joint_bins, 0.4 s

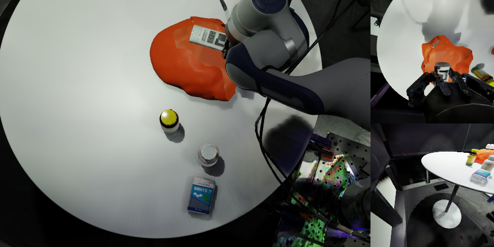R joints -13 5 -15 -128 11 139 -37, 511 -252 132, 17 0 -99, -4 100 -1, 39. Camera 451 212 1494, 7 -17 -98, -94 -35 0

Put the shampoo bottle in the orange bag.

122 155 138 135 146 144 96 0
